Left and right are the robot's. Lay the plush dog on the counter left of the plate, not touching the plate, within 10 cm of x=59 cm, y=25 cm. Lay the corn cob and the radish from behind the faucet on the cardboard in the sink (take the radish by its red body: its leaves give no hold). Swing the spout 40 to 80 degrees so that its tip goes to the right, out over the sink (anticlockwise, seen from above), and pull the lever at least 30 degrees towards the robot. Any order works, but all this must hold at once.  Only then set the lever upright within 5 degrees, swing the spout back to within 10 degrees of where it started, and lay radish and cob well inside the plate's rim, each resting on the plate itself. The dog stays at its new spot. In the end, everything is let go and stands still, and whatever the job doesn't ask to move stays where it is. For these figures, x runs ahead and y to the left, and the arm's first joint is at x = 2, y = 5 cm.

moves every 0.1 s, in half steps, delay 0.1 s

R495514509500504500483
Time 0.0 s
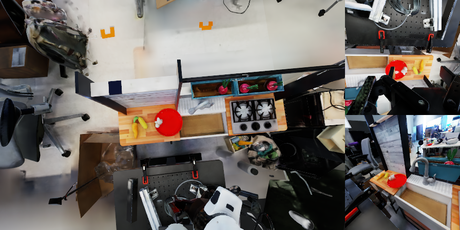C585 R511642194477597502404478482087e510551077

R490528521498508499483
R483552535498514496485
R475570550498518496495
R474566549497516497500
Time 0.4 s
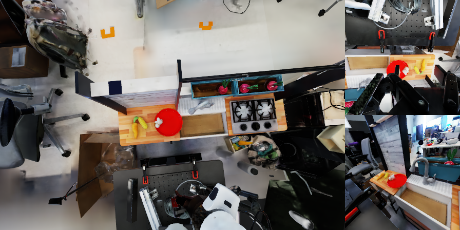C585 R510647197479598503403479486070e510549081

R471570552497518497500
R473572556495520496500
R470576562497524495500
R475560547497518497500
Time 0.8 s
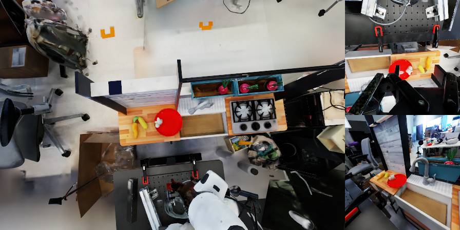C585 R506657204481598503402481495070e510545092

R475562547497518497500
R475564553497520497500
R473570561498522496500
R477556551498518496500
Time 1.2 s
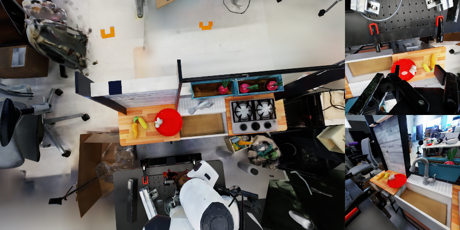C585 R503666208483598504402483502070e509542103

R476560556497518497500
R475564563497520497500
R472572569497522497500
R477558557497518497500
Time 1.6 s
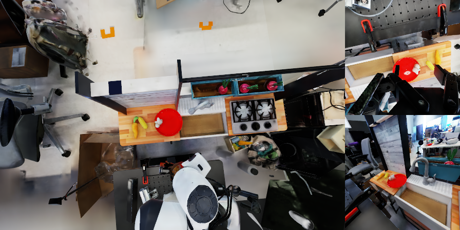C585 R500674213485599504402484511070e507540116

R476564558497518497500
R473568564498520496500
R471574570498522496500
R474560557498518496500
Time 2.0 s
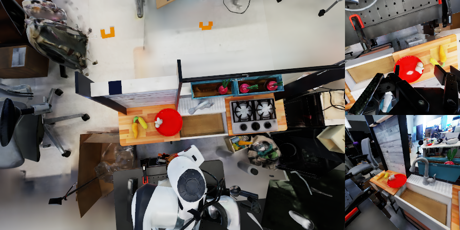C585 R497684220488599504403487520070e504542132

R473566559498518496500
R472570563500520497500
R469576569500522497500
R474562557498518499500
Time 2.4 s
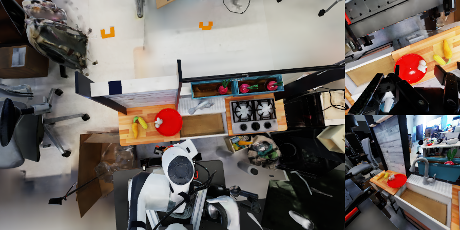C585 R494692226490599503404489527070e501544143

R474566560498518499500
R473570564500520497500
R469578569500524497500
R473562556500518497500
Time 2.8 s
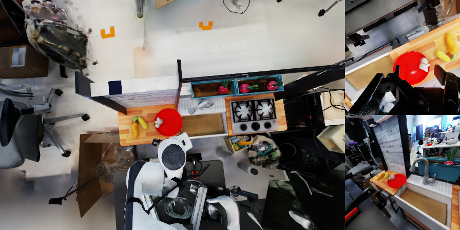C585 R491702233492600503407492536070e497550156

R471568557500520497500
R472572563500520497500
R469578569500524497500
R476562558500518497500
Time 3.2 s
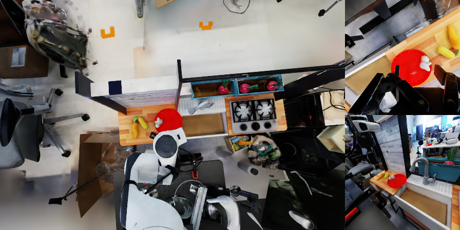C585 R488712239494600501410494544070e493557166

R477568560500518497500
R477572563500520497500
R477578570501524496500
R481564558501520496500
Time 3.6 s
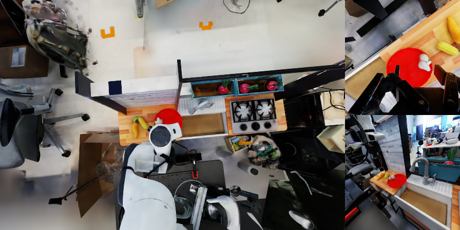C585 R484720244495600500414496550070e490564174

R480568560501520496500
R480566560501518496500
R480564560501518496500
R485552551500516497500
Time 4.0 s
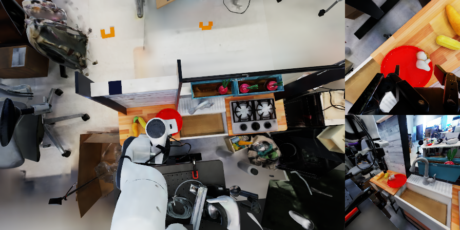C585 R481729250497600500418498557070e485573180

R486546544500514497500
R487540539500512497500
R488534535498512499500
R489528531498510499500
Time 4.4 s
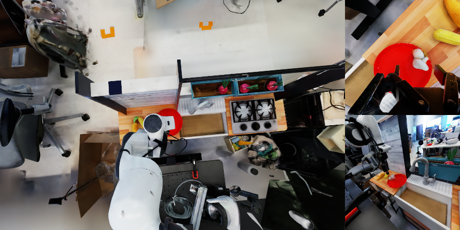C585 R480735255499600501421499561070e482580184

R491524526498510499500
R493518520497508500500
R494516519497508500500
R493514518497508500500
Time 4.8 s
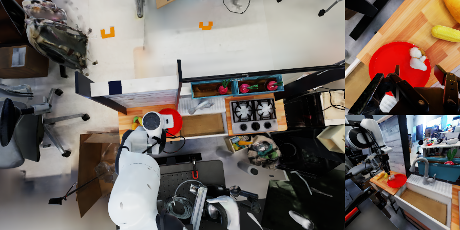C585 R478739257500600501423499564070e481584186

R493516518497508500500
R493516518497508500500
R493512515497506500500
R495508512497506500500
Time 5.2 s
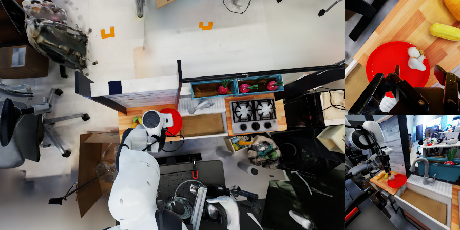C585 R478741259500600501424499565070e480586187

R495504509
R496502507
R498500506
R498500506
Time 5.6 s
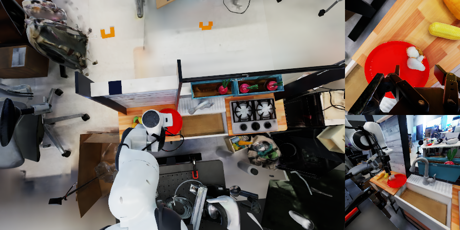C585 R478741259500600501425499566070e480587187

R498500506
R499502504
hold
hold
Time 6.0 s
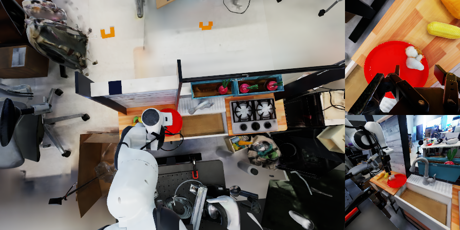C585 R477741260500600500426500567070e479587187

hold
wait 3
R498516499500496500500
R498532499
R497532500500494500500
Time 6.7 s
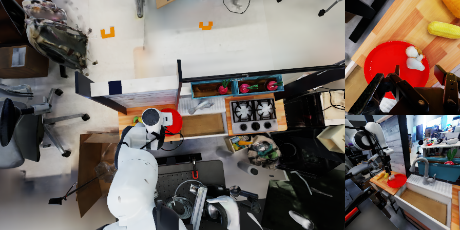C585 R478742260500600499426500567070e479589188

R496540502500492500500
R493540505502492501500
R492538506503490500500
R492536506504490501500
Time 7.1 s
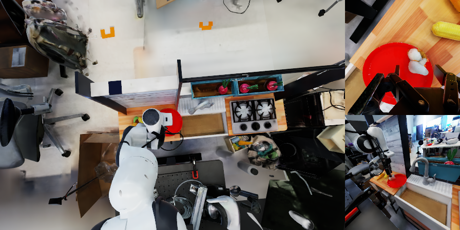C585 R478748259501600498425502566070e478592189

R493532508504490501500
R495522509506490502500
R494520510506492502500
R494518510506492502500
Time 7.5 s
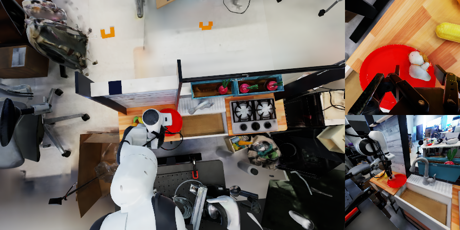C585 R478751259501600497424503565070e478595190

R494520510506492502500
R494520510506492502500
R495516509506492502500
R495512509506492502500
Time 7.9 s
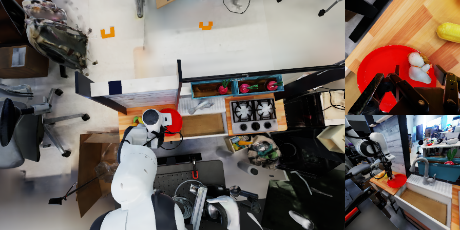C585 R477753259502600497423503564070e478597191

R496508510506492502500
R496504510506494502500
R495504509506494502500
R495504509505494504500
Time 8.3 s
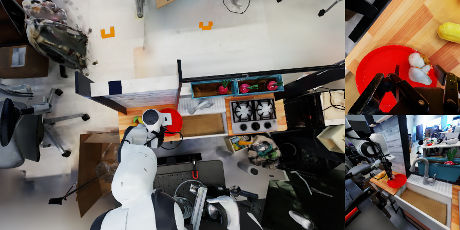C585 R477754259502600498423503564070e478598191

R498504506505494504500
R500502503
hold
hold
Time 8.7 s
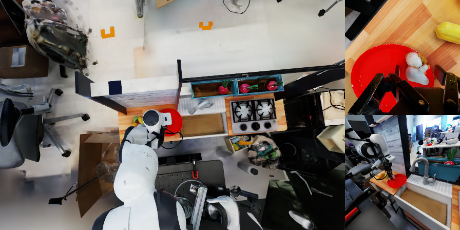C585 R477754260500600500422500562070e479598192

hold
hold
R498498496
hold
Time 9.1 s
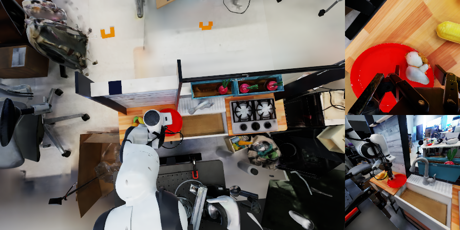C585 R477755260500600500421500561070e479598192

hold
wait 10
R500496500500502500460
R500496500500502500460
R500498500498502499460
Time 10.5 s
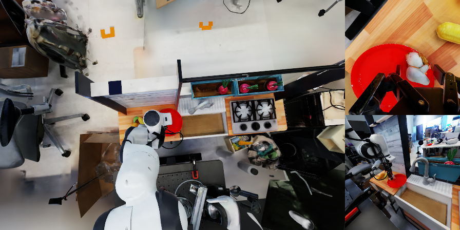C585 R477754260500600500421500561057e479598192

R500498500498500499460
R501500498498500499460
R501500498498500499461
R501502498498500499468
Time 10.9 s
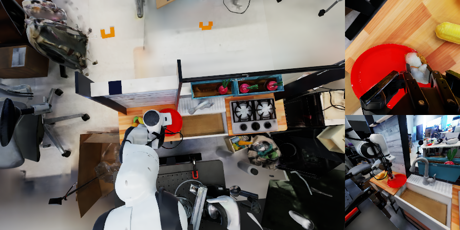C585 R477754260500600500421500562030e479598192

R501502498498500499470
R501502498498500499471
R501502498498500499471
hold
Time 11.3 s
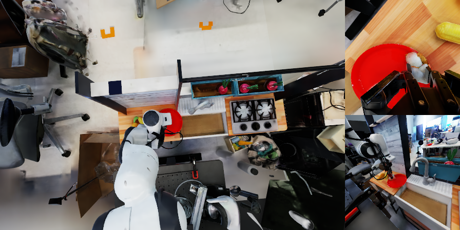C585 R477754260500600500421500562029e479598191

hold
hold
hold
hold
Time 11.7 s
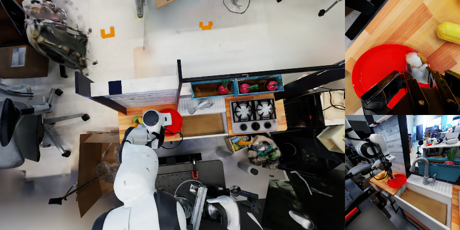C585 R477754260501600500421501562029e479598191

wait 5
R502482504
R503462503
R502426501
R498392499
R469402487499494502490
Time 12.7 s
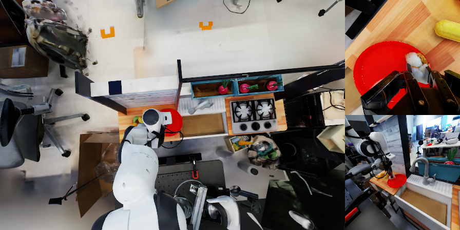C585 R477749262501600500421501562029e478594190

R439424476499486502490
R415452466499480502490
R431476467500484500490
R430490468500484500490
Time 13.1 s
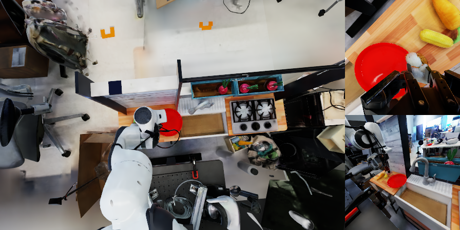C585 R469740261500600500418500557028e476588186

R429494472500484500490
R422494477500482500490
R434494482500486503490
R427496484500486503490
